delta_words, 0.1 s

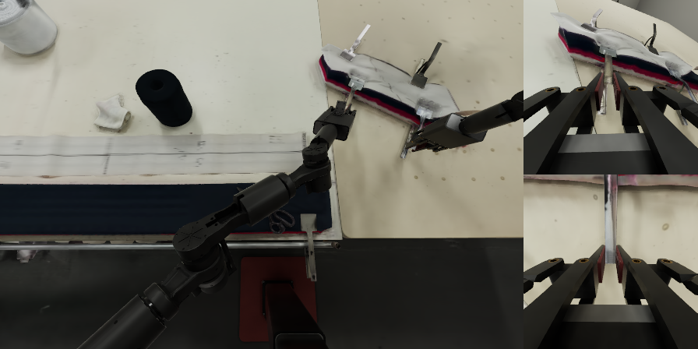R 542 688 309, 9 98 19, 89 0 -45, 15. L 305 650 439, 49 53 70, 87 -30 -39, 15. Camera 742, 2 96 29, 100 -2 0

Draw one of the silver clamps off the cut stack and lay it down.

R left 1 down 1 near 4 tipnear 1 close 15 L close 15
